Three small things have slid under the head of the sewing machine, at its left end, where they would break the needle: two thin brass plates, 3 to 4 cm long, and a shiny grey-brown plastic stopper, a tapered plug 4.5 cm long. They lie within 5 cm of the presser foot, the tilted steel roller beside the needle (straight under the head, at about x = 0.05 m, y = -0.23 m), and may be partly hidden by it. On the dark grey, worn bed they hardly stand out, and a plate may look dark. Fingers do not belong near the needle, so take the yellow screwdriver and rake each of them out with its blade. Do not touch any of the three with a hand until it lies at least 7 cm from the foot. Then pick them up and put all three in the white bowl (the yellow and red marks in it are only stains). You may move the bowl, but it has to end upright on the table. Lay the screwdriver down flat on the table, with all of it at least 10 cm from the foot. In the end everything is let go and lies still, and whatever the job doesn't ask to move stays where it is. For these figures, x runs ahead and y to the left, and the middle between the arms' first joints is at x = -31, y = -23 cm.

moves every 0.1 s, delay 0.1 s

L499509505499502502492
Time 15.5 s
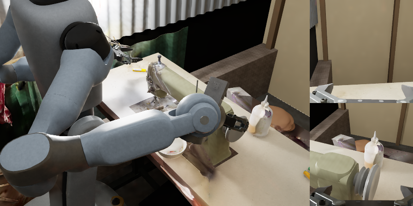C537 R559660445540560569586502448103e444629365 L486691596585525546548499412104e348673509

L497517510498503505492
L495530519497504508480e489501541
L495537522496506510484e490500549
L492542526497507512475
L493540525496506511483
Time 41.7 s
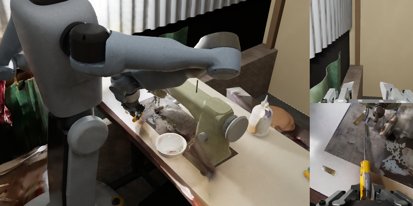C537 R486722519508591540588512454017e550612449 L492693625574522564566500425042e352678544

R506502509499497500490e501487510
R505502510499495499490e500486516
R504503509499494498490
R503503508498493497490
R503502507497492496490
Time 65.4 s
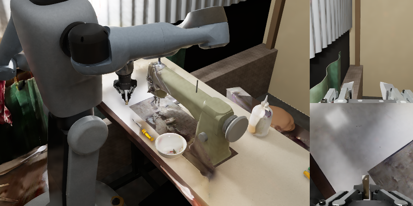C537 R475714534500597523600499507010e546603472 L492693625574522564566500425042e352678544

R533485441497493500492e506456432
R534487443497493500492e498453428
R539489443497494498492
R538491443497495499492
R537494444497497500492e473469421
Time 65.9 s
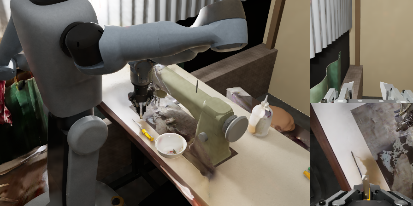C537 R493709504497598517598499521010e547586436 L492693625574522564566500425042e352678544

R539496445497498499492e466459438
R541497447497498498492
R539499450497499499492
R532499463498500499492e471473475
R526499473499500498492e481465500
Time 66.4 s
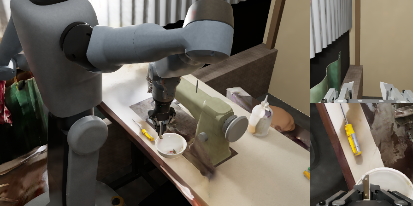C537 R511708477496599511596501526010e532573404 L492693625574522564566500425042e352678544

R516498485
R506498496
R502498503
R501499502
R501499502
R501499502
R501499502
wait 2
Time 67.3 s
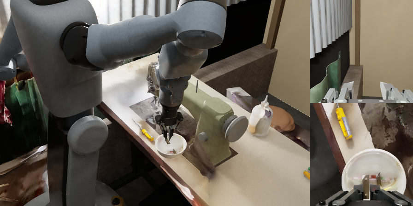C537 R516708471498599510596499527010e529566404 L492693625574522564566500425042e352678544

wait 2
R500510501
R501520503
R500525502e520508526
R500524501e520503533
R500521498
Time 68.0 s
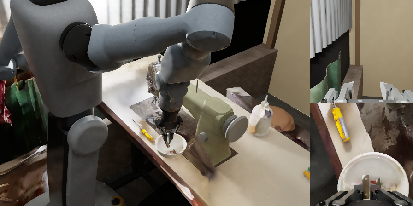C537 R516715473499599511596498527010e533569409 L492693625574522564566500425042e352678544

R499519498
R500511499500500500514e508501516
R500504498500500500510e504495513
R501501497499500500507
R501501498
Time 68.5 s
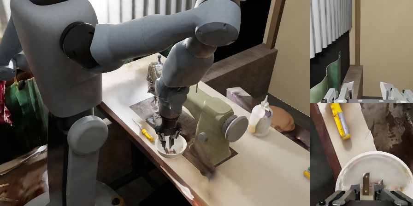C537 R516721473498599511596499528018e538571418 L492693625574522564566500425042e352678544

hold
hold
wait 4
R498488501501503500500
R496475502501505501500
R493466509503509501500e480469493
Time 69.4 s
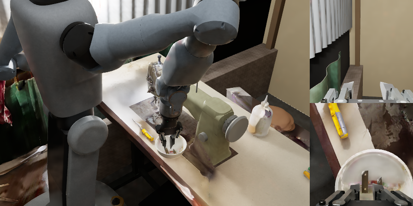C537 R516718473498599511597499524019e537569416 L492693625574522564566500425042e352678544

R494464515505512500500e478467496
R495478521507515498500
R495492527509519498500
R491501532510521499500e513528493
R492505534510521499500e519535502
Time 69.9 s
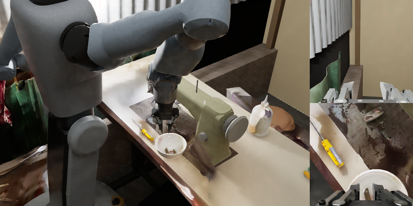C537 R514707485506597524599496490019e533568411 L492693625574522564566500425042e352678544

R492507532510521500500
R493508531510522500500
R496510530510521497506
R497511529510519495506
R497513527510519494511
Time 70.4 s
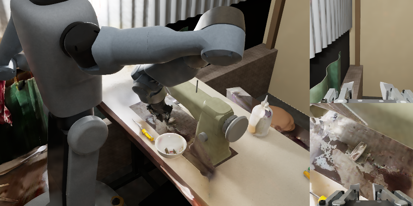C537 R514711502524590537587497451023e544588422 L492693625574522564566500425042e352678544

R500515526509519494508
R501516525509519494511
R504515525510518493508
R502513519507514495508e500546536
R502510514505511497505e497535523
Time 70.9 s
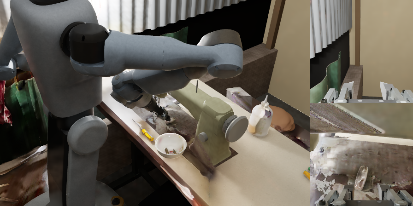C537 R516717514548579539566498425037e550611447 L492693625574522564566500425042e352678544

R502504508503506498500
R500502503
hold
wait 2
R504502505
R509505508
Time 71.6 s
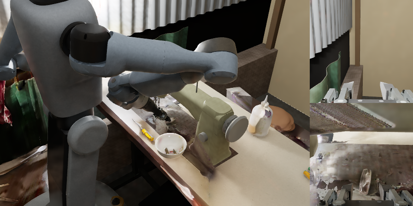C537 R517719516551577539562499421040e550618451 L492693625574522564566500425042e352678544

R510508508
R509509506
R505511503
R503512501
R501507501500500500468
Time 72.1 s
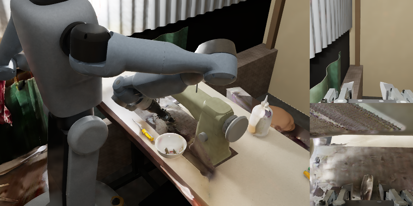C537 R521724519551577539562499421040e549619451 L492693625574522564566500425042e352678544

R500503500500500500468
R499501500500499500477
R500501499500500500490
R500501499499500500490
R500501499499500500490
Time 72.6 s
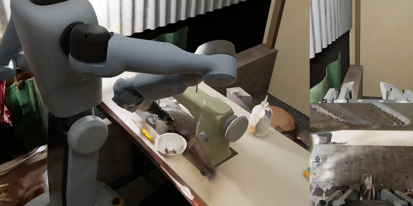C537 R521724519551577539562499421018e549619451 L492693625574522564566500425042e352678544

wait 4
R496492493499498502490
R492484487497496503490
R490478482496492505490
R489477481495489506490
R491478475493486506490
R490479473492482507490
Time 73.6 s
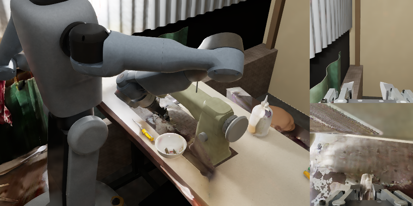C537 R516716509537585538575497434018e548604434 L492693625574522564566500425042e352678544

R494480470492482507490
R496480470492483507490
R501483464492483506490
R505485459493483504490
R512490455494486503490
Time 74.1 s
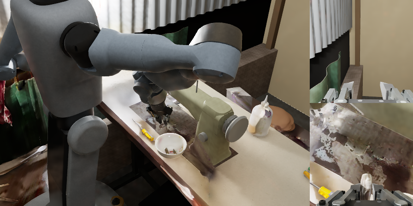C537 R514709489514594531593498464018e535583403 L492693625574522564566500425042e352678544

R515494455495488502490
R516496461496490501490e481431512
R519497463495493500490e490433525
R512499480497496499490
R504499495
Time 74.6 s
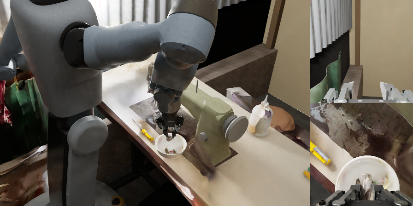C537 R519708474507596526598499478018e521568393 L492693625574522564566500425042e352678544

hold
R500499502
R499499502
R499499502
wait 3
R499510502
R499520503
R499524501
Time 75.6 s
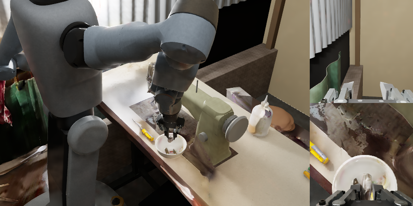C537 R519710474507596527598499480018e522569393 L492693625574522564566500425042e352678544

R500522500e514523502
R500520499e513516507
R500519497
R501511498499501500515
R501505498499501500515e503502503
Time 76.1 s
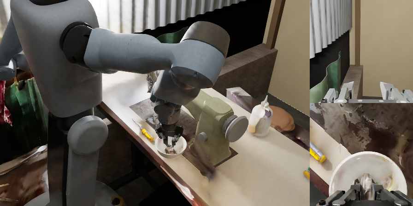C537 R519720475507596526598499479020e527581393 L492693625574522564566500425042e352678544

R501501499500501500512e503497504
R501501497
R501502497
R501501498
hold
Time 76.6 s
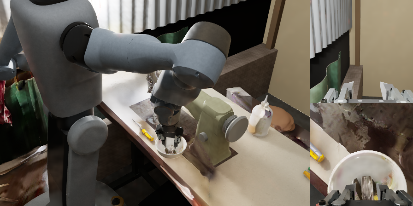C537 R519720474507596526598499479032e528580393 L492693625574522564566500425042e352678544

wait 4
R500491500
R500482500
R500470500500498500500
R501463498e482446516
R506460491499496499509
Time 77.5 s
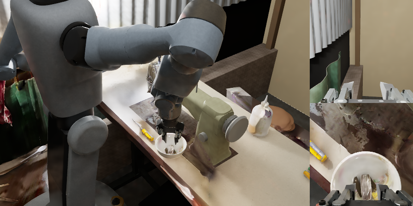C537 R520712473506596526598499479032e524569397 L492693625574522564566500425042e352678544

R507462485497494500509
R509471486497496500511
R508479490499497499507
R503490494
R502497498
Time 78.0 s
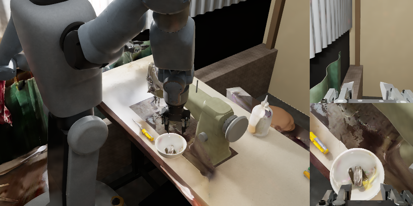C537 R523696467505597523599498486045e511547403 L492693625574522564566500425042e352678544

hold
hold
hold
hold
hold
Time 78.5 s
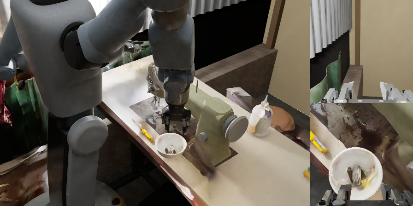C537 R523696467505597523599498486045e510546403 L492693625574522564566500425042e352678544

hold
hold
hold
hold
hold
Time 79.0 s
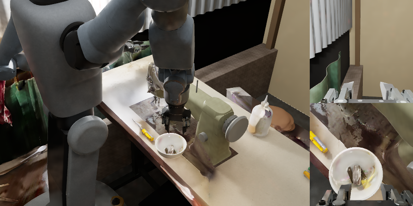C537 R523696467505597523599499486045e510546403 L492693625574522564566500425042e352678544

hold
hold
hold
hold
hold
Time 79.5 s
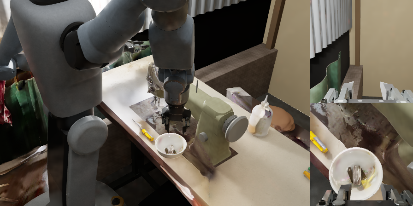C537 R523696467505597523599499486045e510546403 L492693625574522564566500425042e352678544

done
